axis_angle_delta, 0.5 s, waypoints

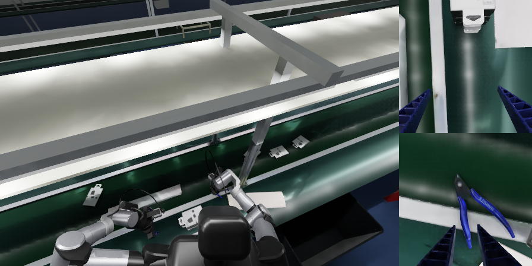R 455 -80 44, 18 13 -98, 57 -82 0, 34. L 226 303 156, 14 -40 -91, -94 -34 0, 103. Camera -50 38 1284, 65 0 -76, -2 -100 -2

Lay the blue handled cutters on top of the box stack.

right position: 0.4 0.9 -0.2; rotation: -0.36 0.64 0.68 2.2; gripper: 3.4
left position: -0.2 1.0 0.1; rotation: 0.57 -0.06 0.82 0.4; gripper: 10.3
